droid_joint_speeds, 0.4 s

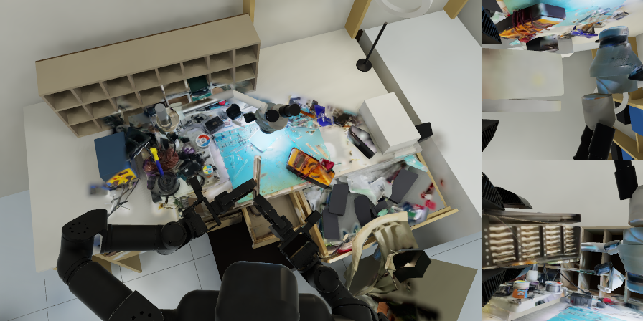R joints 15 -34 26 -131 -104 3 3, 389 -15 161, 72 68 14, 17 3 -98, 65. L joints -81 57 -119 -130 148 -29 -24, 438 -10 172, 57 -82 5, -17 -5 98, 81. Camera 49 40 1222, 41 0 -91, 3 -100 2

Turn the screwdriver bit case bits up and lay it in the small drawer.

[0.00, 0.00, 0.00, 0.00, 0.00, 0.00, 0.00, 0.74, -0.06, 0.27, -0.10, -0.14, -0.13, 0.11, 0.02, 0.13]
